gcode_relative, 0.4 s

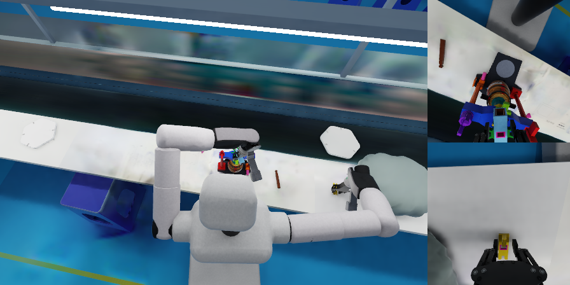R 264 -617 27, 1 0 -100, 21 98 1, 27. L 374 -64 235, 19 6 -98, -34 94 0, 42. Camera -113 34 1297, 47 3 -88, 2 -100 -2

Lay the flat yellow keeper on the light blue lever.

T1 G91 G1 X-0.4 Y0.1 Z-6.6 A0.0 B0.0 C0.0 S22.4
T2 G91 G1 X0.0 Y0.0 Z0.0 A0.0 B0.0 C0.0 S42.0
